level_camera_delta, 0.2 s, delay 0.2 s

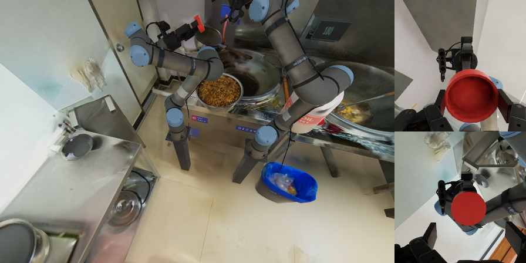R 74 303 820, -88 46 -12, 43 69 -58, 88. L -3 345 808, 89 -45 12, -18 -57 -80, 67. Camera 1016, -2 84 54, 100 2 0

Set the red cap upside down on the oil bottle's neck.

R442532490504498501494 L500500500500500500460
